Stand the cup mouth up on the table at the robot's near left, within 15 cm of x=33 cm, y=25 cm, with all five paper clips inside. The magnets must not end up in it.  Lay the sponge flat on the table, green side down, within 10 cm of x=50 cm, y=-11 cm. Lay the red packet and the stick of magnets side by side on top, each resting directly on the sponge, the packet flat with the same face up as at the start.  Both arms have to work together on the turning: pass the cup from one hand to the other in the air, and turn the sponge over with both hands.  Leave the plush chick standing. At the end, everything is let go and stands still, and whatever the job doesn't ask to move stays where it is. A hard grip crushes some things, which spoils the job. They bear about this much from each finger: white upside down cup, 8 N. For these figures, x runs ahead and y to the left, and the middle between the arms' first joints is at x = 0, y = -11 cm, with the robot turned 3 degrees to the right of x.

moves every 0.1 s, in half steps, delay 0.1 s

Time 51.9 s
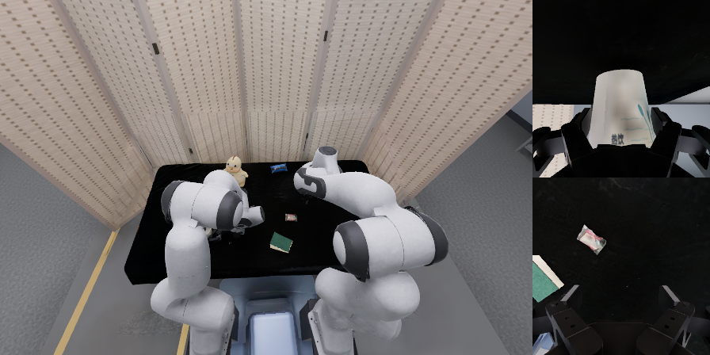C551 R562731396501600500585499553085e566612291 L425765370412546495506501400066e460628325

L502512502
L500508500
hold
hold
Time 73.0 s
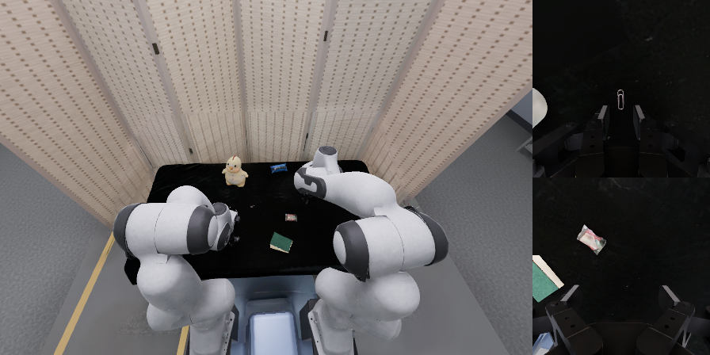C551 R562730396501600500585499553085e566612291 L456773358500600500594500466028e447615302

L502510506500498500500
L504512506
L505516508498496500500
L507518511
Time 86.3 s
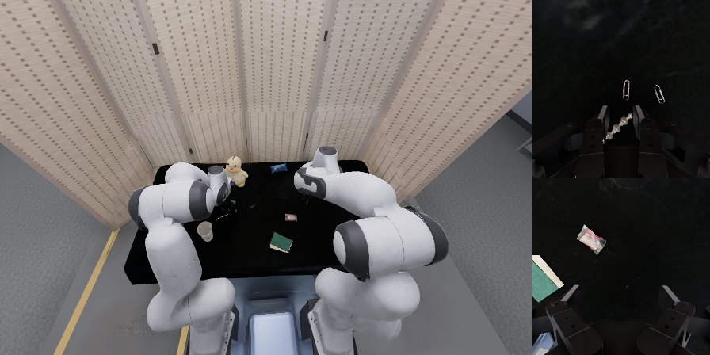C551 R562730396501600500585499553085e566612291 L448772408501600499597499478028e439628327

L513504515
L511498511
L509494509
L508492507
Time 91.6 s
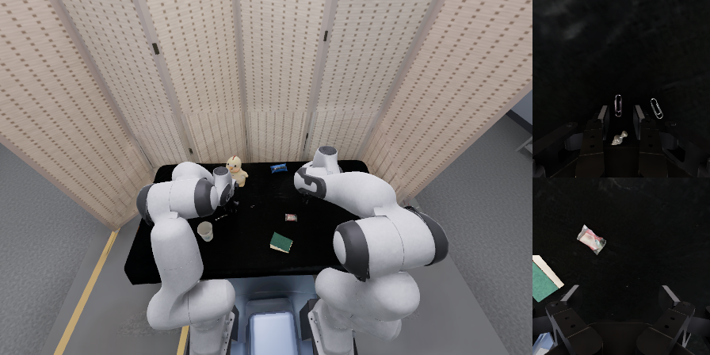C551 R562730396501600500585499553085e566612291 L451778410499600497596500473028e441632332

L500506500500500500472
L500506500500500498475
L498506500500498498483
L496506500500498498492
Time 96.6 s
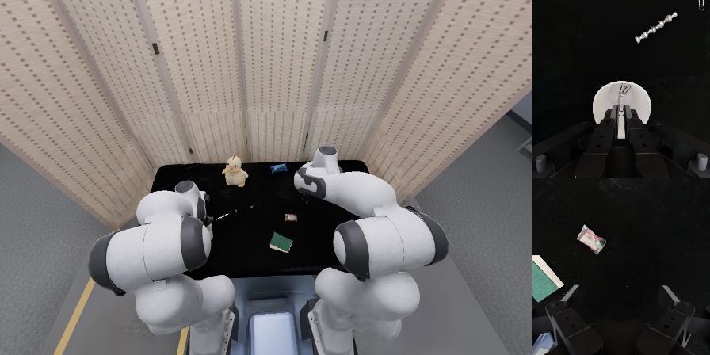C551 R562730396501600500585499553085e566612291 L426753371500600500600500496007e445611288

L500542506
L500552506
L502554506
L502554506
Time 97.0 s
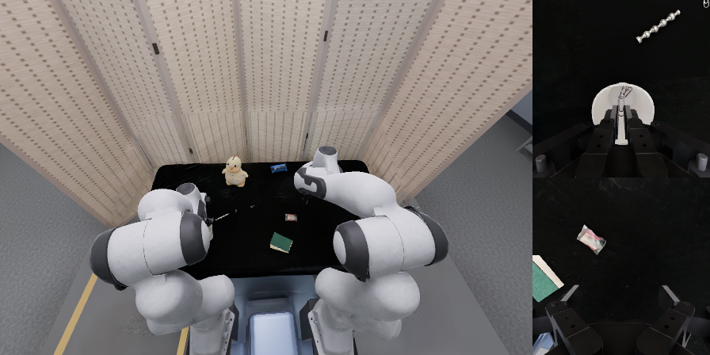C551 R562730396501600500585499553085e566612291 L426756371500600501600500495007e444612291

L502540506
L502528506
L501518508498496500514
L499512508500496500507
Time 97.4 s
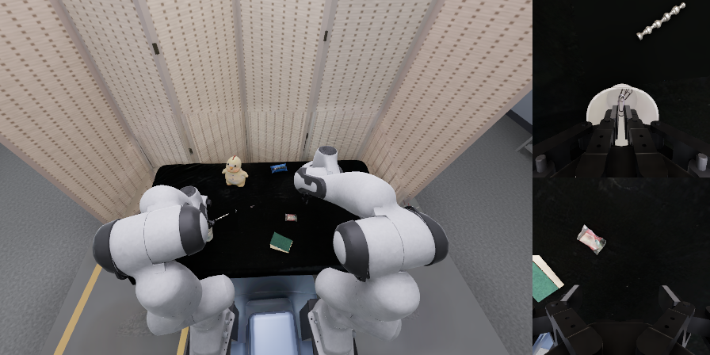C551 R562730396501600500585499553085e566612291 L426761371500600500600500494007e443613296

L499508510500496500506
L499508508
L500482506
L500454506
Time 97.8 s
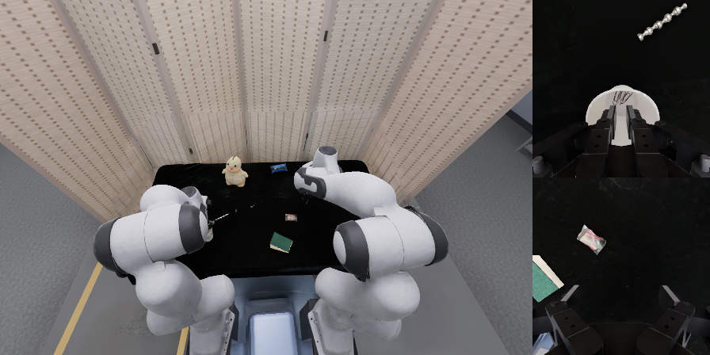C551 R562730396501600500585499553085e566612291 L426762371500600501600500495013e442613297

L517426519498496500500
L536400529498494498500
L559414543498492498500
L576438552498490498500
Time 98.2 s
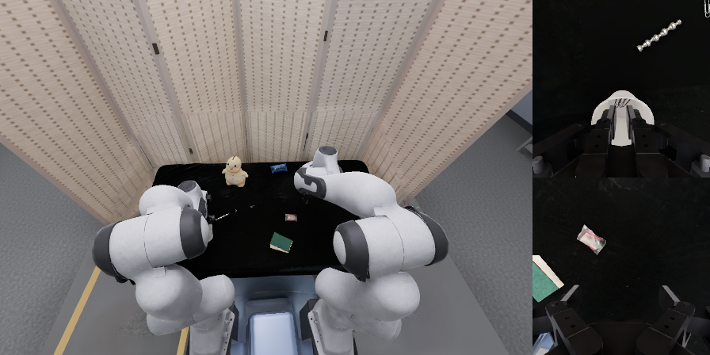C551 R562730396501600500585499553085e566612291 L427755376499600501600501497013e444612294

L586468553498488496500
L586488555496488496500
L584500556494488496500
L580506560494488496500
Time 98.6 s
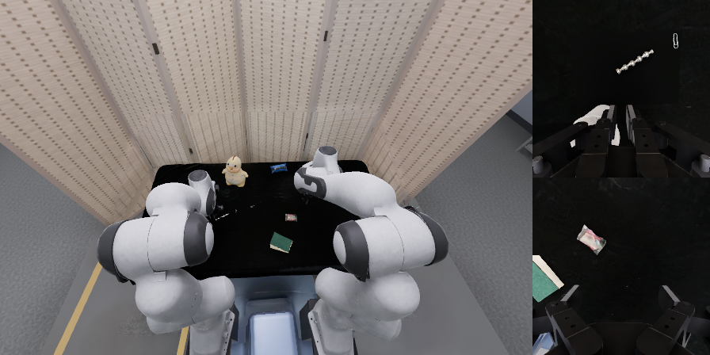C551 R562730396501600500585499553085e566612291 L437749385499600503600501502013e446612293

L576518562494488498500
L572530562494488498500
L570538561492488497500
L562552557494488498515
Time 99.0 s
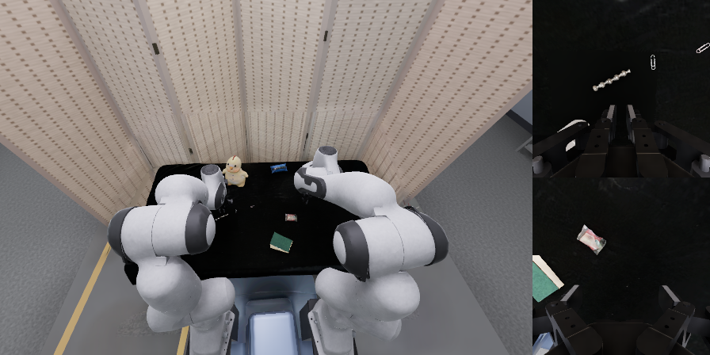C551 R562730396501600500585499553085e566612291 L448751394500600503600500508013e446615302

L556566554494488500515
L549570548496490500513
L535556537498492500500
L526550530498494500500
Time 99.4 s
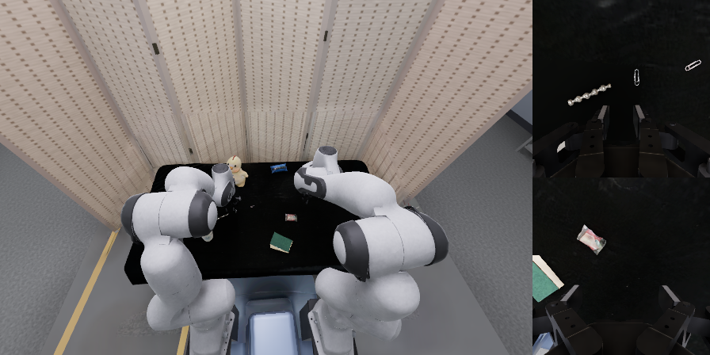C551 R562730396501600500585499553085e566612291 L456760400500600501599500514028e445619314

L514542525
L510538523500496502500
L508532521502496502500
L507528517
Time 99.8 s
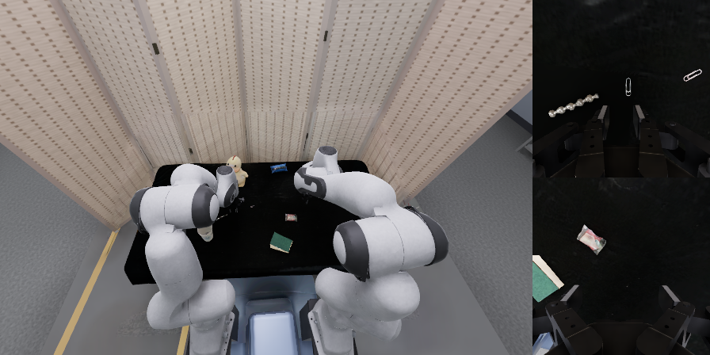C551 R562730396501600500585499553085e566612291 L459767403501600500599499516028e444624321

L507522515500496502500
L505518512
L503516514
L503514514
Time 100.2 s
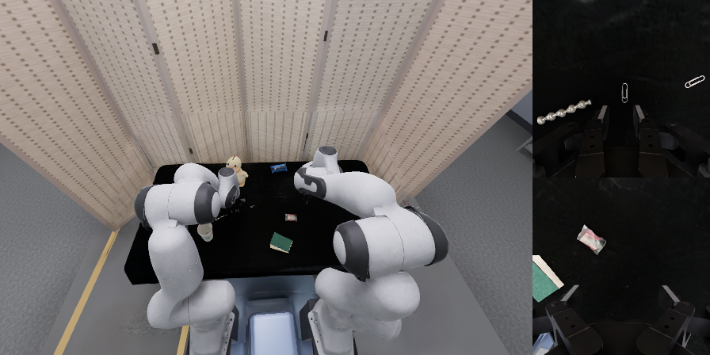C551 R562730396501600500585499553085e566612291 L461771404501600500598499518028e444626325

L503514512502498502500
L501508510
L499504508
L498498506
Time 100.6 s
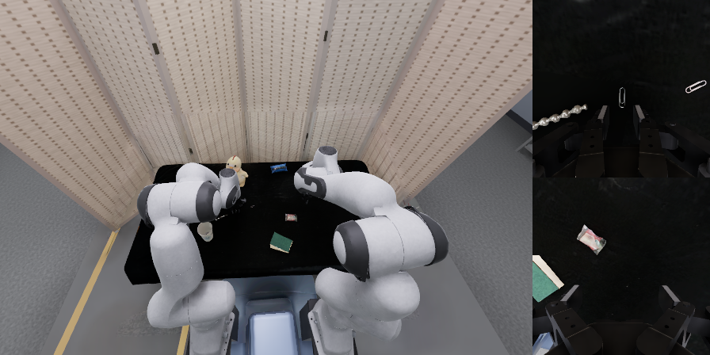C551 R562730396501600500585499553085e566612291 L461773405501600500598499519028e445628327

L498496506
L498494506
L498496506
L500496504
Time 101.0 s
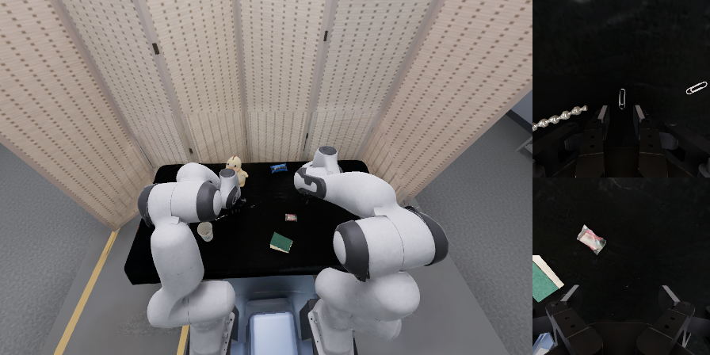C551 R562730396501600500585499553085e566612291 L461773406501600500598499519028e445628327

L500496502
hold
hold
L498498498
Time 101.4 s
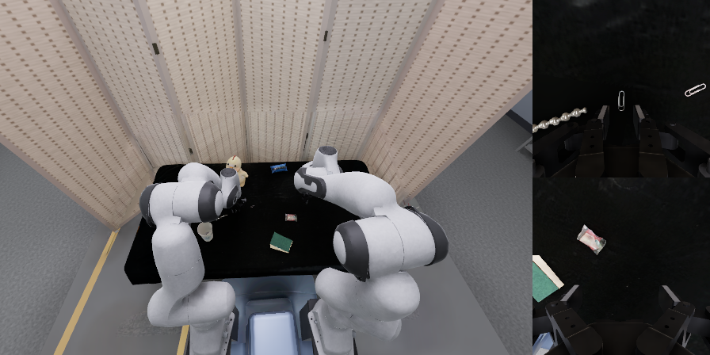C551 R562730396501600500585499553085e566612291 L461773406500600501598500519028e446628327

L498498498
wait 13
L500502502
L500508506
L499510508
L501514512498502500500
L501518516
L501520518
L501528518
L501532516
L501532516
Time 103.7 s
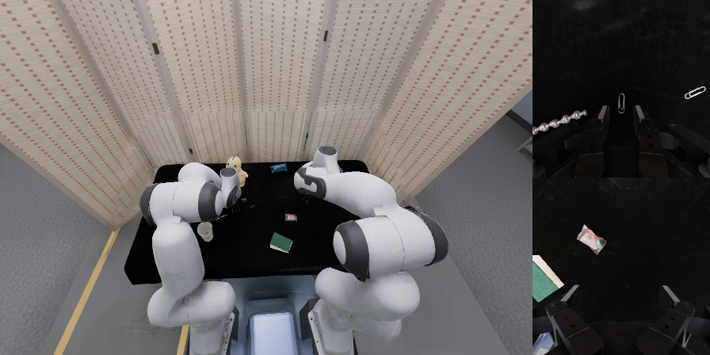C551 R562730396501600500585499553085e566612291 L461774407500600501598500519028e446628328

L501532516
L501532516
L501532516
L501532514
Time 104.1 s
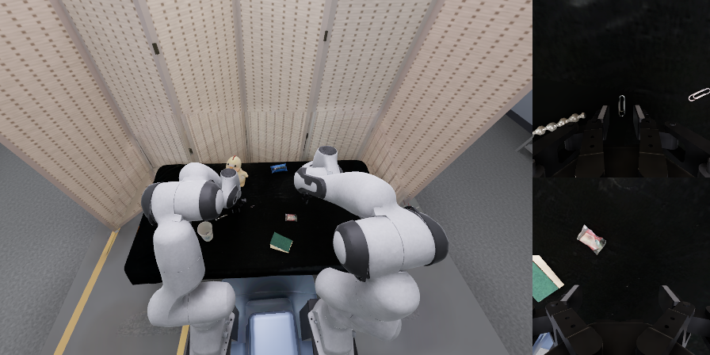C551 R562730396501600500585499553085e566612291 L461776407500600500598500519028e446630330

L501532516
L501532516
L503532518
L503532518
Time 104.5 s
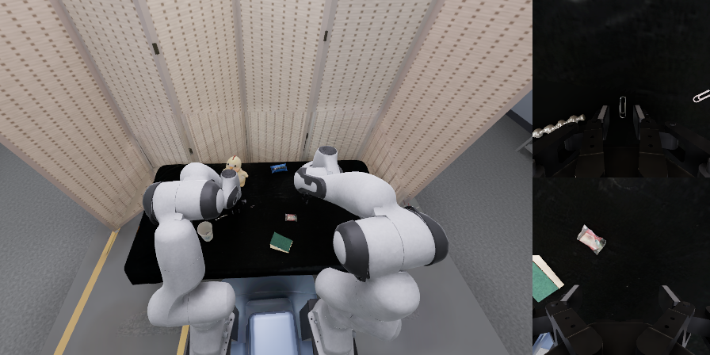C551 R562730396501600500585499553085e566612291 L461778407500600499598500519028e446631331

L503532518
L500500500500500500500
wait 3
L500502500
L500504500
L500506500500500500472
L500506500500500500472
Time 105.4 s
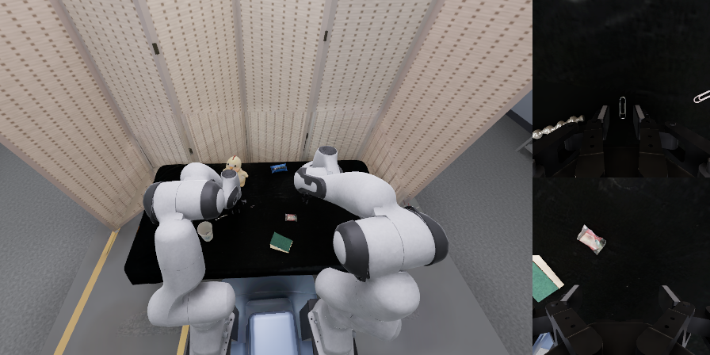C551 R562730396501600500585499553085e566612291 L461778407500600499598500519027e446631331

L500506500500500500475
L500506500500500500483
L498506500500500500492
L498506498500500500493
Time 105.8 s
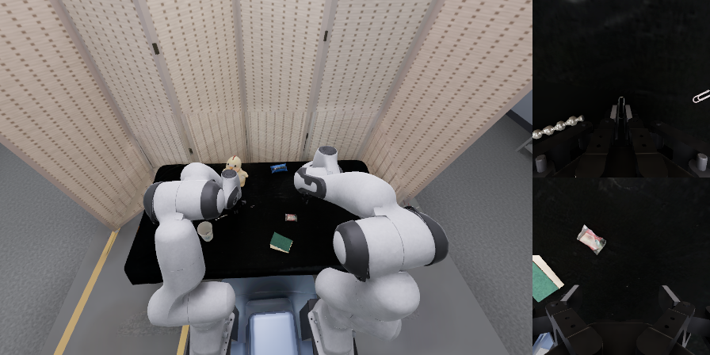C551 R562730396501600500585499553085e566612291 L461778407500600499598500518007e446631331

L498506498500500500493
L498506498500500500493
L500506498
L500506498
L496484496500504500493
L494462494500510500493
L480430478500518498493
L465400463500528498493
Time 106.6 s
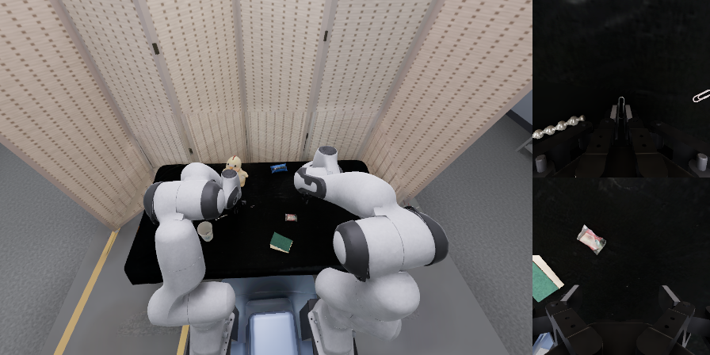C551 R562730396501600500585499553085e566612291 L461777407499600499599501517007e446630329

L444386440498532498493
L434382421498534498493
L425390406498534498493
L424400396500534498493
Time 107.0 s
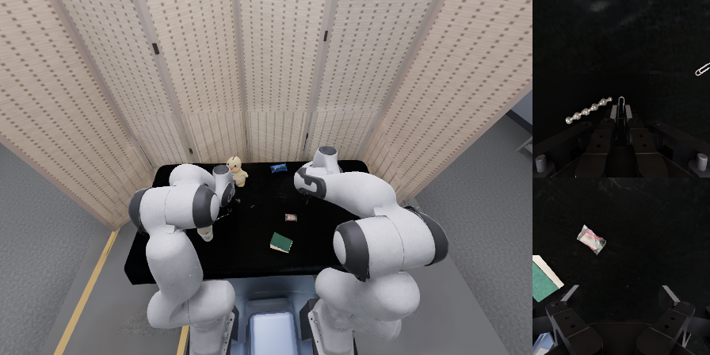C551 R562730396501600500585499553085e566612291 L453764402500600500600500504007e444622318

L431414399500532498493
L437426405500530500493
L448438416500528500493
L448450420500528500493
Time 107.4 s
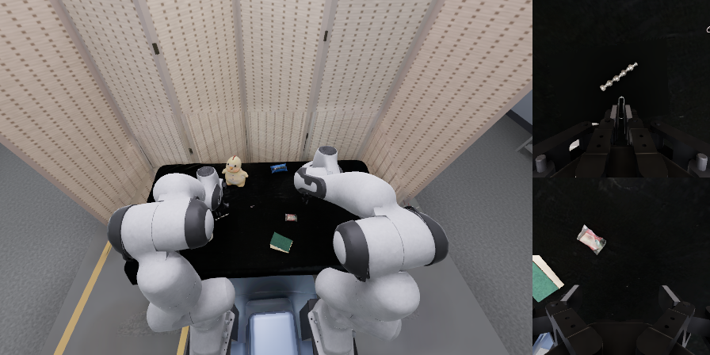C551 R562730396501600500585499553085e566612291 L441753390500600500600500490007e445615302

L448460424500528498493
L447468428500528498493
L460474443498522498493
L467490453498518500493
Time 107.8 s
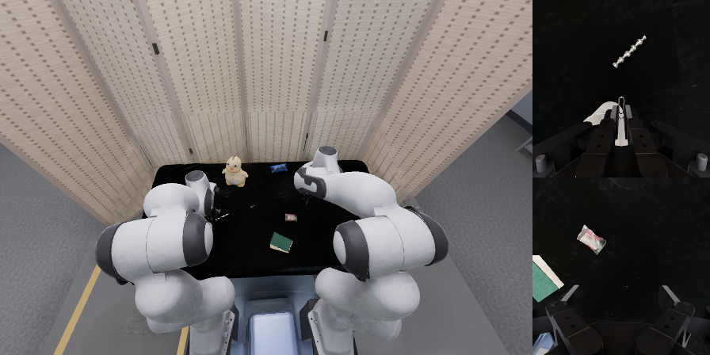C551 R562730396501600500585499553085e566612291 L433749380500600500598500479007e446612291

L477502462500516500493
L480510468500516500493
L480512474500516498493
L481510481502514500493
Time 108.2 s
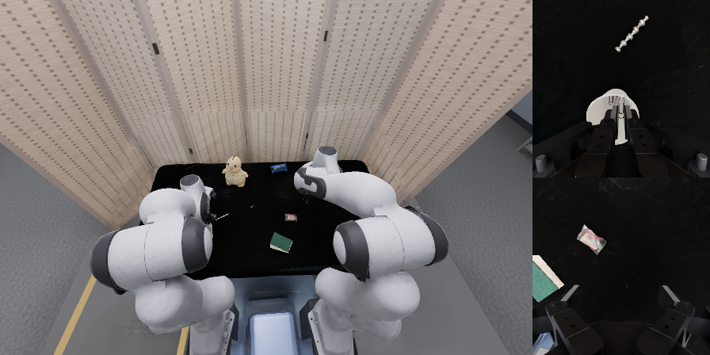C551 R562730396501600500585499553085e566612291 L430750375500600499596499473007e446611288

L481508487504512500493
L483508489504512500493
L483508491504512500493
L483508491502510500493
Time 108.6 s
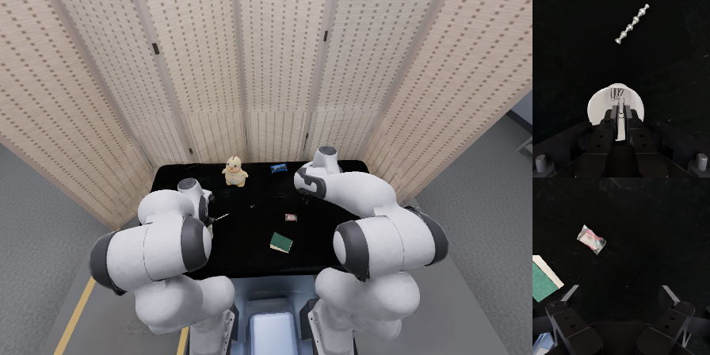C551 R562730396501600500585499553085e566612291 L428752372501600499595499469007e446611288

L484506493502510500493
L488504497502508500493
L490502501504506500493
L492500503504506500493
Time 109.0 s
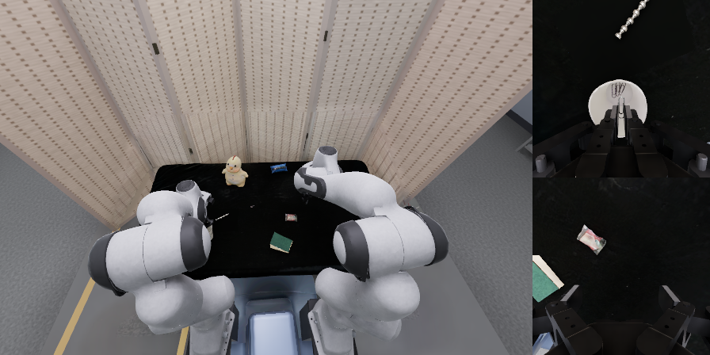C551 R562730396501600500585499553085e566612291 L427753371501600498595499467007e446611288

L494500504502506500493
L494500504502506500493
L494500504
hold
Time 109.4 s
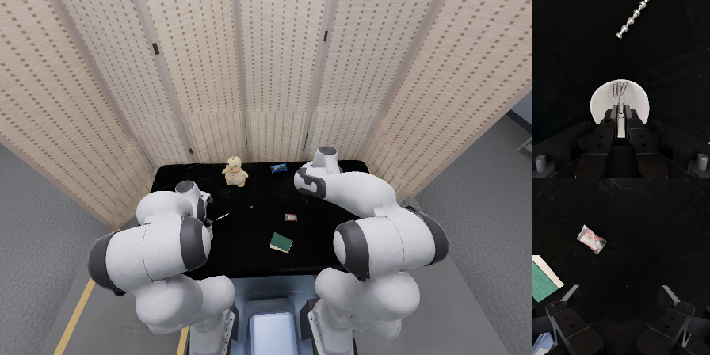C551 R562730396501600500585499553085e566612291 L426753371501600499594499466007e445611288

hold
L504500500
L506500500
L504500500
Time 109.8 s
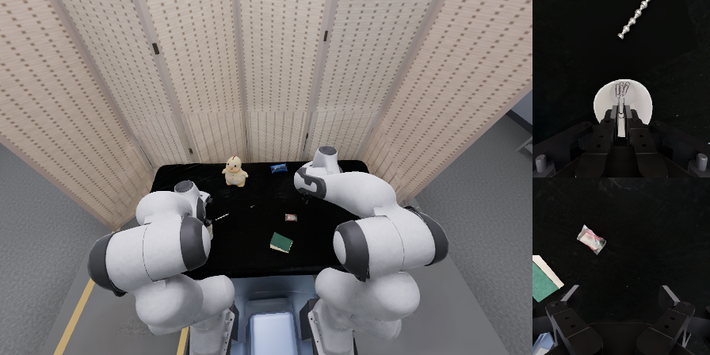C551 R562730396501600500585499553085e566612291 L425753371500600500594500465007e445611288

hold
hold
hold
L500516502
L500530506
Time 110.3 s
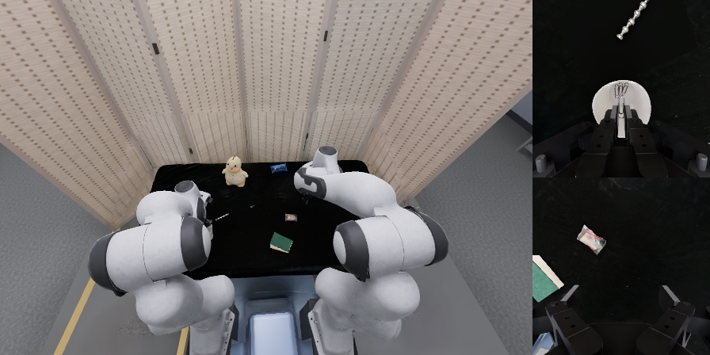C551 R562730396501600500585499553085e566612291 L426753371501600500594499465007e445611288

L502542506
L500548506
L500548504
L500546504
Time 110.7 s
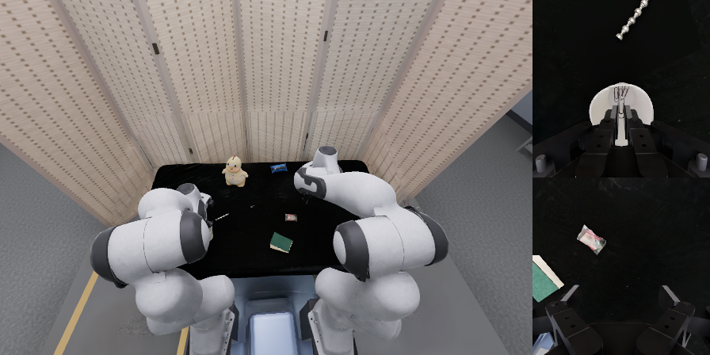C551 R562730396501600500585499553085e566612291 L426757371501600500594499465007e444612292

L498532504
L498520506
L498510506500500502514
L495504508500500502507
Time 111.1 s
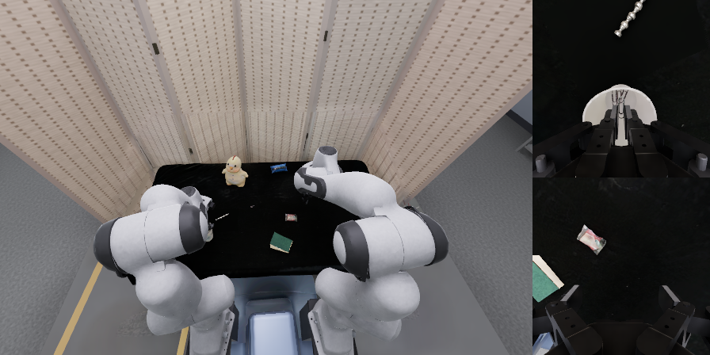C551 R562730396501600500585499553085e566612291 L426762371502600500594498465007e442613297

L495502508500500502506
L496502506
L498476506
L498450506
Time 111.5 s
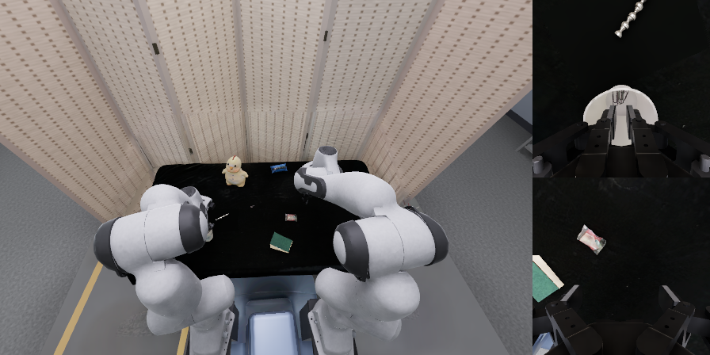C551 R562730396501600500585499553085e566612291 L426762371501600500594499465013e442613297

L520430522498506502500
L544414531498510502500
L567436543498516502500
L581466546498518500500
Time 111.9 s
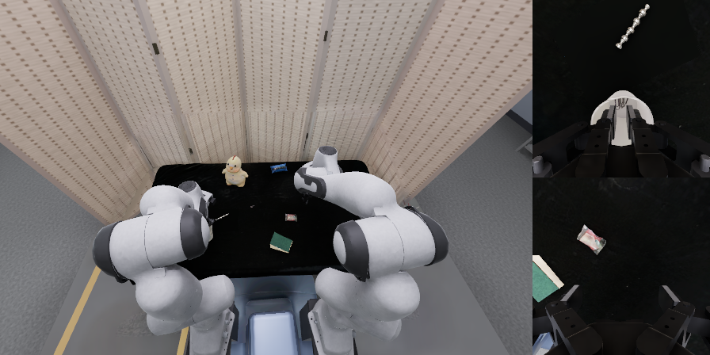C551 R562730396501600500585499553085e566612291 L428755376501600501592500461013e444612294

L585496546496518500500
L562508531494512500500
L560518535494512500500
L561522543494512500500
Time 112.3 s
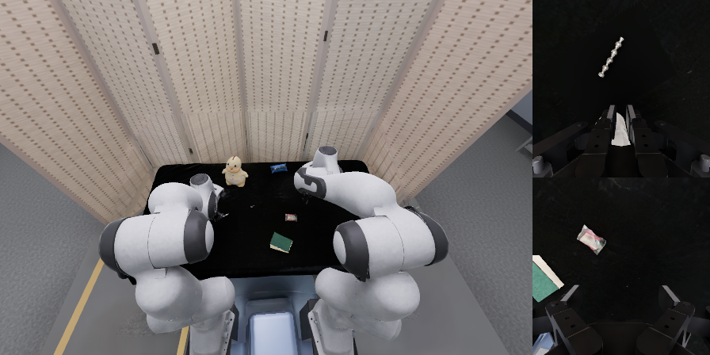C551 R562730396501600500585499553085e566612291 L439753382500600502588501452013e446613295

L570526553494514500500
L557520544496510500500
L561522549496512500500
L562524551496514500500
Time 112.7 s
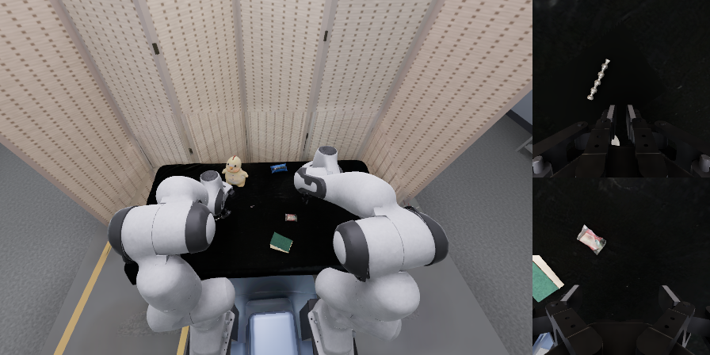C551 R562730396501600500585499553085e566612291 L448756388501600501584500446013e446615302

L572526558498516502500
L559520547498510502500
L561522549498510500500
L562524553498512500500
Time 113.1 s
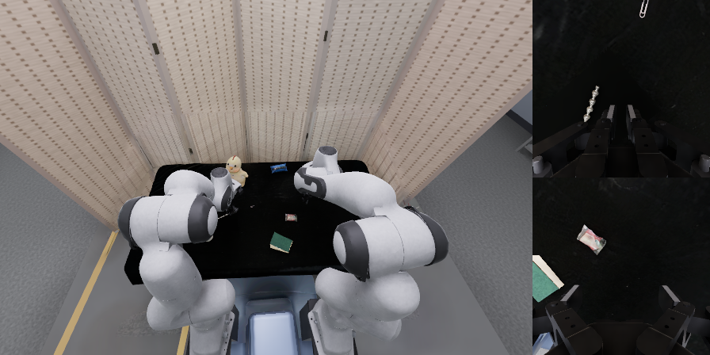C551 R562730396501600500585499553085e566612291 L457759395501600501579500439013e446617310

L570526559498516502500
L555520546498512502500
L559524548496512502515
L560528551496512502515
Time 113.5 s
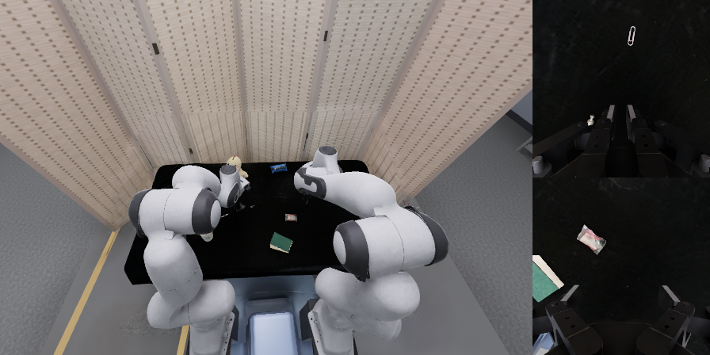C551 R562730396501600500585499553085e566612291 L466762402502600502574500432014e447621317

L564528553496514504512
L553524544496510504500
L545528537496510504500
L534528531496508504500
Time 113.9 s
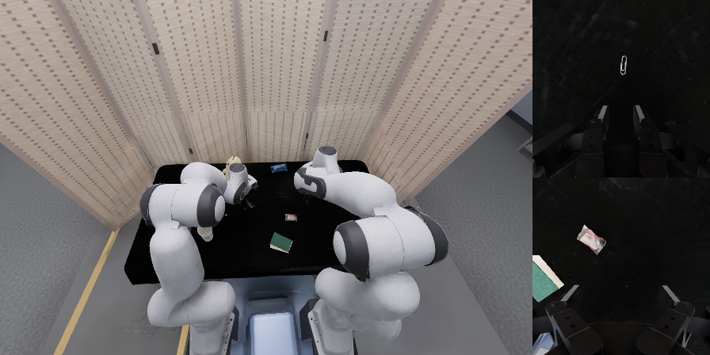C551 R562730396501600500585499553085e566612291 L474765409502600502568500427028e448626324

L526526526496508504500
L522524524496506504500
L520520522496506506500
L517516517496506506500
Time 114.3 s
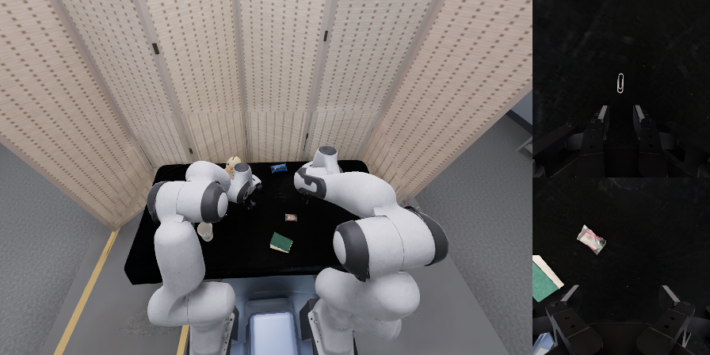C551 R562730396501600500585499553085e566612291 L479770412503600502565499424028e449629329

L513512515496504506500
L511510513496504506500
L507510513496504506500
L507508513496504506500
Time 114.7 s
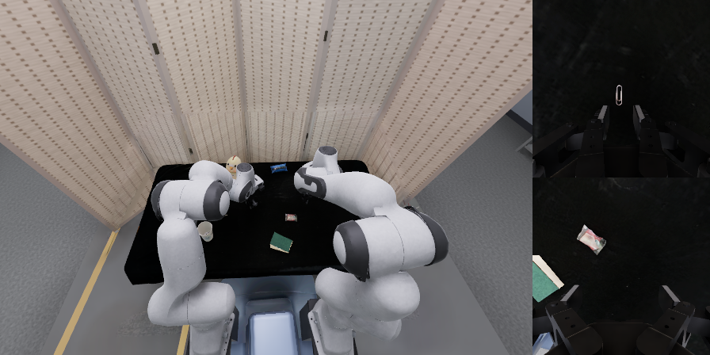C551 R562730396501600500585499553085e566612291 L482772414503600501563499423028e450632332

L503506508496504506500
L500502506498502506500
L498500504498502506500
L496498502498502506500
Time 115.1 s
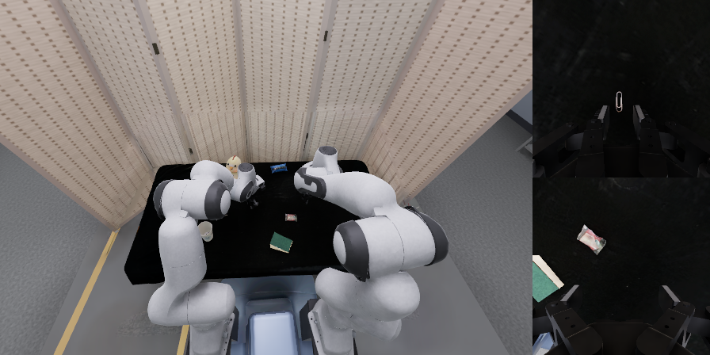C551 R562730396501600500585499553085e566612291 L483773415503600501562499422028e450633333

L496496504498502506500
L496496504498502506500
L496496502498500506500
L496498502
hold
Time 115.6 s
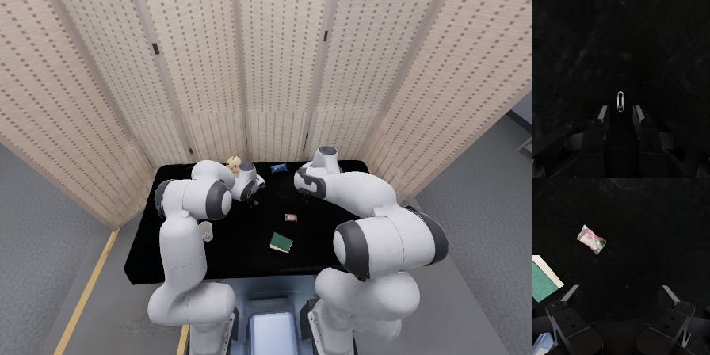C551 R562730396501600500585499553085e566612291 L483773415501600500562499421028e451633334

hold
hold
hold
hold
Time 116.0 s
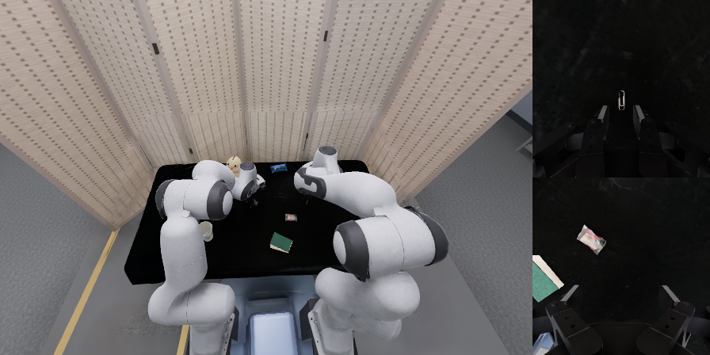C551 R562730396501600500585499553085e566612291 L482773416500600500562500421028e451633334

L504504502
L506508506
L507510509
L509514511
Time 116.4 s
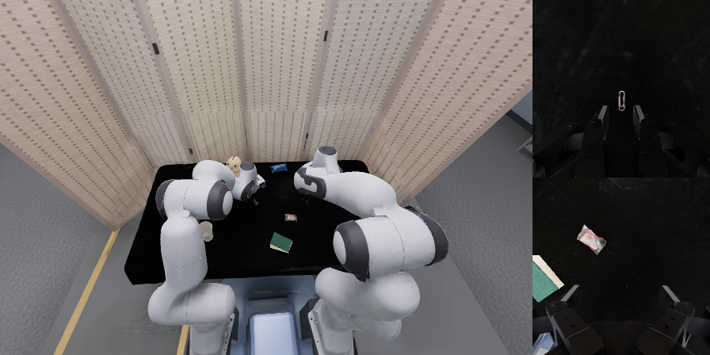C551 R562730396501600500585499553085e566612291 L482773416500600500562500422028e451634334

L509516513
L507514513
L505516512
L503518510
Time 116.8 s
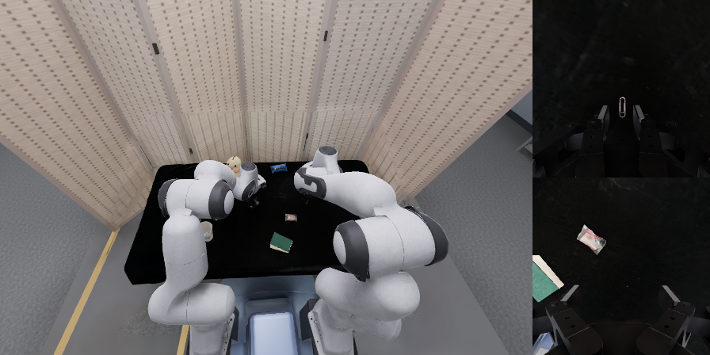C551 R562730396501600500585499553085e566612291 L483775417500600500562500422028e452635335

L503516508
L504516506
L504516506
L504516506
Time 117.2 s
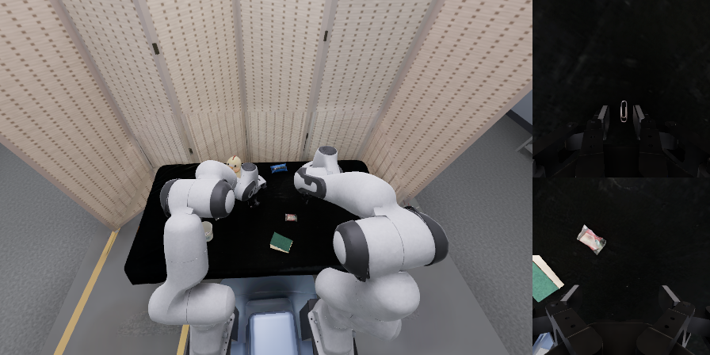C551 R562730396501600500585499553085e566612291 L483777417500600499562499422028e452637337

L504516506
L500500500500500500500
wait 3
L500502500
L500504500
L500504500500500500472
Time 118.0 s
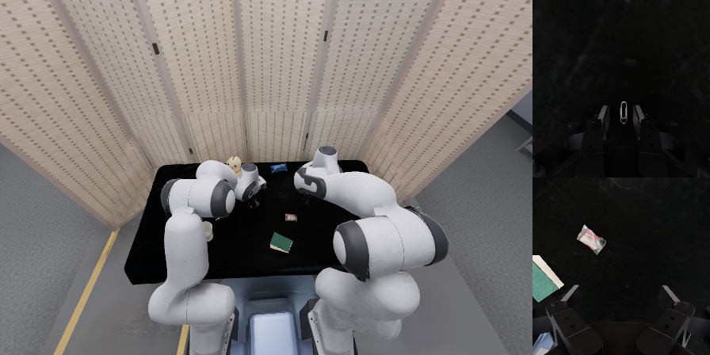C551 R562730396501600500585499553085e566612291 L483778417499600499562499422028e452637337

L500504500500500500472
L500506498500500500475
L500506500500500500483
L498502498500500498492
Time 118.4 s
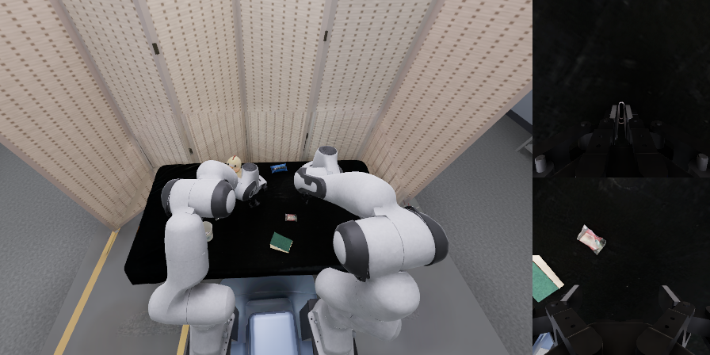C551 R562730396501600500585499553085e566612291 L484778417499600499562499422007e453637337

L498502498500500498493
L498502498500500498493
L498502498500500498493
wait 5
L494476494500498498493
L491450489500494498493
L466418469500490498493
